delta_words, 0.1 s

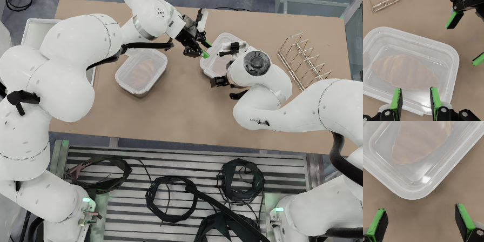R 186 1049 571, -6 94 34, 99 0 17, 81. L 104 1014 682, 72 67 -16, -23 1 -97, 35. Camera 1114, 1 93 37, 100 -1 0

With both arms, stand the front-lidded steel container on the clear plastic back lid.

R right 14 down 6 away 4 tipaway 2 ccw 8 tipleft 2 open 1 L left 1 down 3 away 19 tipaway 1 cw 7 tipleft 3 open 41
